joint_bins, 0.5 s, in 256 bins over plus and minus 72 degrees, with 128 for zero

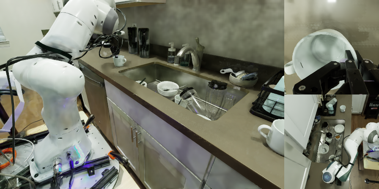R joints 23 46 37 -67 -29 100 60, 513 516 53, -2 -8 -100, 1 100 -8, 8. Camera -19 -494 348, 54 68 -50, 78 -63 -2

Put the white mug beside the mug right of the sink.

130 125 129 136 130 118 125 0
